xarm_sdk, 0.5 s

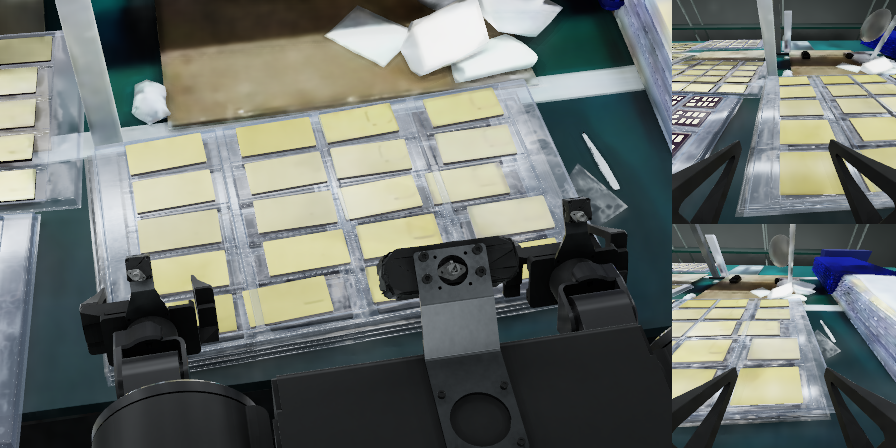R 443 -232 80, 93 1 -36, 2 -100 0, 99. L 439 245 83, 94 2 -35, 2 -100 0, 99. Camera -355 150 1170, 62 -10 -78, -16 -99 0
right.set_servo_cartesian([443.0, -232.3, 80.1, 179.9, -69.2, 0.9])
right.set_gripper_position(843)
left.set_servo_cartesian([438.7, 245.2, 82.6, -180.0, -69.5, 1.3])
left.set_gripper_position(842)

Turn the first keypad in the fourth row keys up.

right.set_servo_cartesian([468.6, -225.4, 92.3, 179.4, -59.1, 2.3])
right.set_gripper_position(256)
left.set_servo_cartesian([485.4, 242.5, 93.2, -184.2, -62.1, 4.1])
left.set_gripper_position(489)
